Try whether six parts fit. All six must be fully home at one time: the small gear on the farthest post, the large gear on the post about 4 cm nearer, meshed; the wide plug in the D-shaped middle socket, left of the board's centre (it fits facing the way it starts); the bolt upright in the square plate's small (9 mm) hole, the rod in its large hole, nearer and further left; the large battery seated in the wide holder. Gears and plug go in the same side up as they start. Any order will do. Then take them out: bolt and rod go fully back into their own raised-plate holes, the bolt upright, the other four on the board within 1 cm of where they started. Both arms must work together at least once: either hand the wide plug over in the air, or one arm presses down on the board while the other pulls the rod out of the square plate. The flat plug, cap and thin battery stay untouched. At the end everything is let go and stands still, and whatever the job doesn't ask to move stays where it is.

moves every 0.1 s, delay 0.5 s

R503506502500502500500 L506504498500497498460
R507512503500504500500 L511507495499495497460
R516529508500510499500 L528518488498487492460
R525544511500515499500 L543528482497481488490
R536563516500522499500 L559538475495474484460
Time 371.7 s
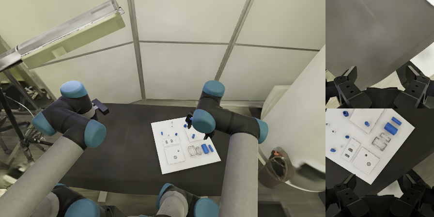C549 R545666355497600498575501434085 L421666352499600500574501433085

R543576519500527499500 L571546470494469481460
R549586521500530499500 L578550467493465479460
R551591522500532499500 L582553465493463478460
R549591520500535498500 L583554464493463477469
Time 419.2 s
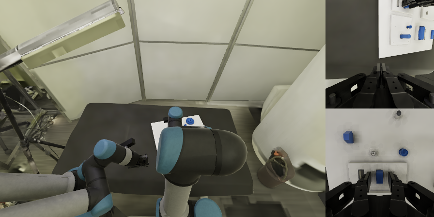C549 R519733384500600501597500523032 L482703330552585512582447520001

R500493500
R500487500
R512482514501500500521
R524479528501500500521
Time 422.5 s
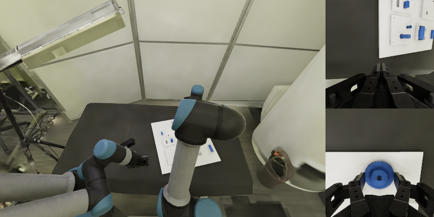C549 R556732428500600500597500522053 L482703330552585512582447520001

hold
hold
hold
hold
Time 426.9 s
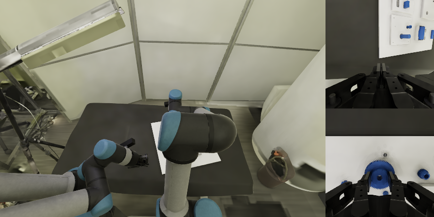C549 R521728412500600500597500522031 L482703330552585512582447520001

R500502501
R500502501
R500502500
R500502500
hold
R500502499
R500502499
R500502499
R500502500
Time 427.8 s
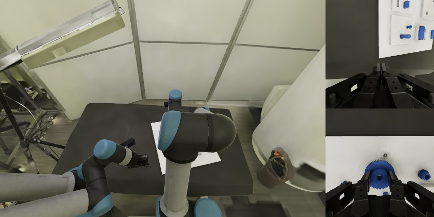C549 R521728412500600500597500522031 L482703330552585512582447520001

R500502500
R500502501
R500502501
R500503501
R500503501
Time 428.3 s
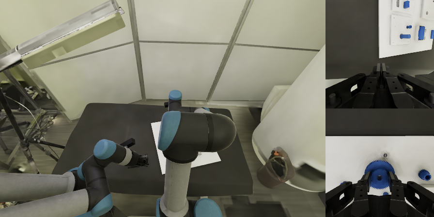C549 R521729412500600500597500522031 L482703330552585512582447520001

R500503501
hold
hold
R500501501
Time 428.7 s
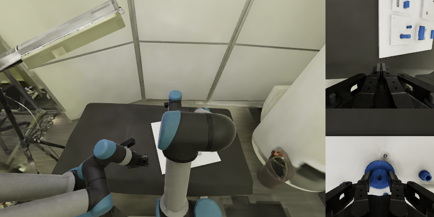C549 R521729412500600500597500522031 L482703330552585512582447520001

R500501501
hold
hold
hold
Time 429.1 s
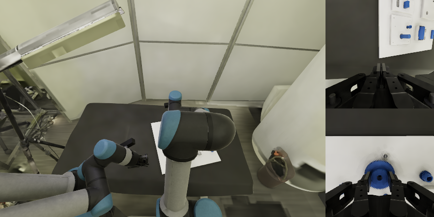C549 R521730412500600499597500522031 L482703330552585512582447520001

R500500500
R500502500
R500504500
R500506500
R500507500
R500506500500501500522
R500504500500501500522
R500502500500501500522
R500501500500500500522
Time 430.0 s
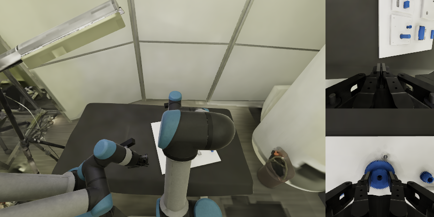C549 R521731412500600500597500522031 L482703330552585512582447520001

R500501500500500500518
hold
hold
hold
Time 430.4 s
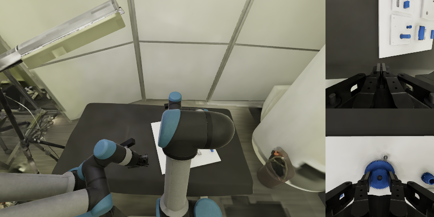C549 R521732412500600500598500522035 L482703330552585512582447520001

hold
hold
hold
hold
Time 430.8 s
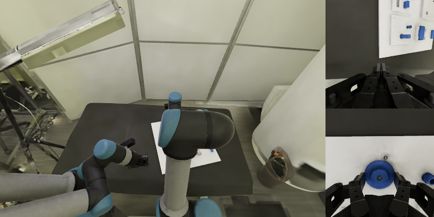C549 R521733412500600500598500522053 L482703330552585512582447520001

hold
R500493500
R500487500
R515480502500500500477
R529473504500500500477
R550476508501500500477
R565481510
R568490511501500500490
R566497510
R551502508
R537506506
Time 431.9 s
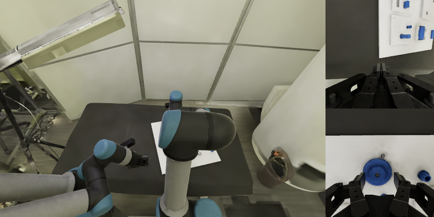C549 R524729412500600499598500522040 L482703330552585512582447520001

R523506504
R514504503
R508502502
R505501502
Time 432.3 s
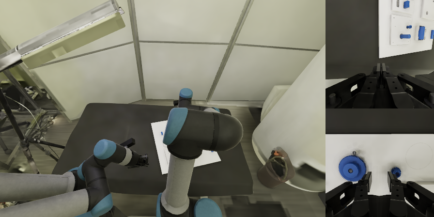C549 R540727415500600499597500522030 L482703330552585512582447520001

R503500501
R502500501
hold
hold
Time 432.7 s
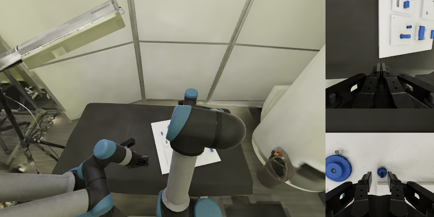C549 R545729415500600500597500523030 L482703330552585512582447520001

hold
hold
hold
R500503500
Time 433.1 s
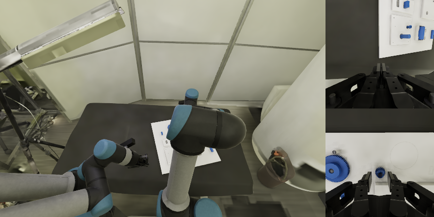C549 R545729416500600500597500522030 L482703330552585512582447520001

R500507500
R500510500
R500512500
R500510499
R499508499
R499505498
R499503498
R499502498
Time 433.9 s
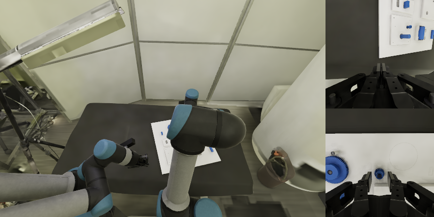C549 R546730416500600500598500522030 L482703330552585512582447520001

R499502498
R499502498
R499501498
R500501499
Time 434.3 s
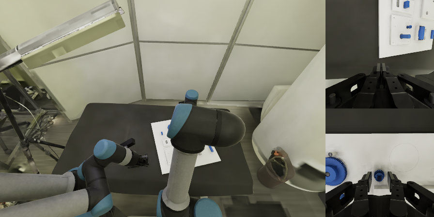C549 R546732416500600500598500522030 L482703330552585512582447520001

hold
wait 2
R500499501500500500470
R500499501500500500470
R500499500500500500470
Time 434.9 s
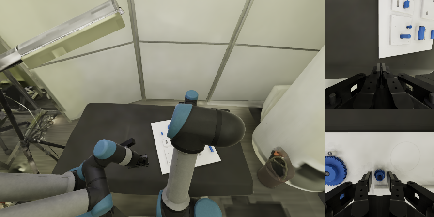C549 R546732416500600500598500522030 L482703330552585512582447520001

hold
R500500501500500500482
R500500501500500500486
R500500501500500500486
R500500500500500500486
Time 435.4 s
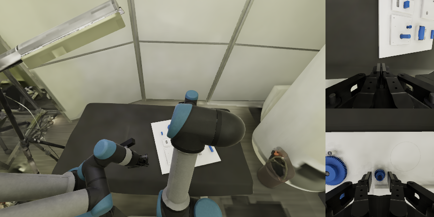C549 R545732416500600500598500522018 L482703330552585512582447520001

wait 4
R499494500
R499488500
R486481504
R472474508
R454477514
R439482518
R437489518
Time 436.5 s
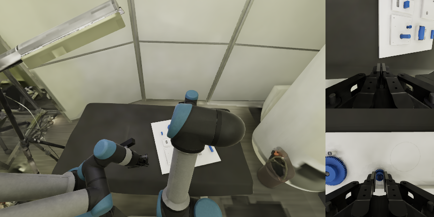C549 R545732416500600499598500522014 L482703330552585512582447520001

R439495517
R451500513
R463503510
R476503506
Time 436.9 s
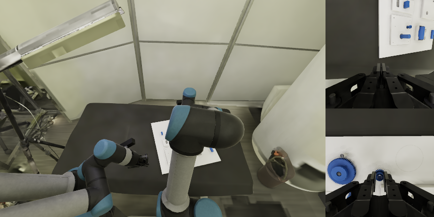C549 R538727418500600499598500522014 L482703330552585512582447520001

R486503504
R493502502
R496501501
R498500501
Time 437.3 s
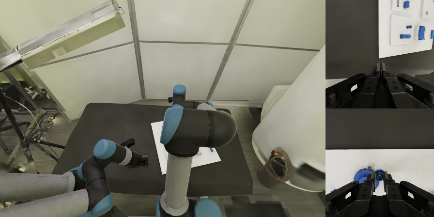C549 R525726421500600500598500522014 L482703330552585512582447520001

hold
hold
hold
hold
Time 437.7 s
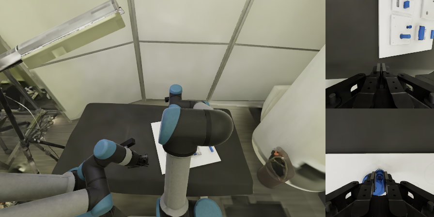C549 R522727422500600500598500522014 L482703330552585512582447520001

hold
R500501500
R500503500
R500504500
R500504500
R500504499
R500504498
R500504498
R500504497
R500504497
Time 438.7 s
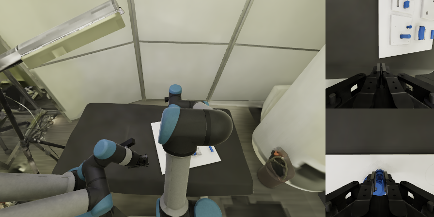C549 R521727422500600500598500522014 L482703330552585512582447520001

R500504497
R500504498
R500503498
R500503499
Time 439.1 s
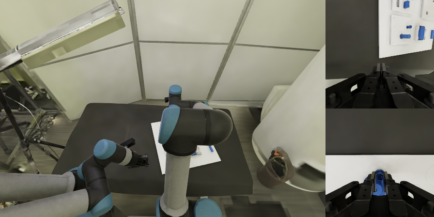C549 R521728422500600500598500522014 L482703330552585512582447520001

R500503500
R500504500
R500505500
R500504500
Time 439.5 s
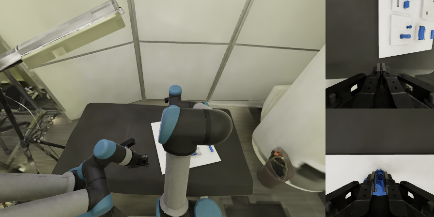C549 R521728422500600500598500522014 L482703330552585512582447520001

R500504500
R500503500
R500503500
R500503499
R500502499
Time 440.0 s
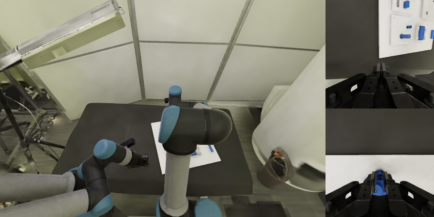C549 R521729422500600500598500522014 L482703330552585512582447520001

hold
R500501499
R500501499
hold
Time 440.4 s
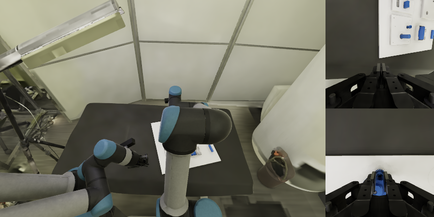C549 R521730422500600500598500522014 L482703330552585512582447520001

R500501500
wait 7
R501503500500504499490
R501503500500508499490
R501503500500512499490
R501504500500514500490
R500504500500516500490
R500504500500516500490
R501504500500517500490
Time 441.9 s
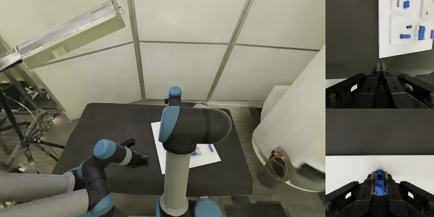C549 R521731422500600500598500521014 L482703330552585512582447520001

R501504499500517500490
R501504499500517500490
R501503499500517500490
R501503499500517500490
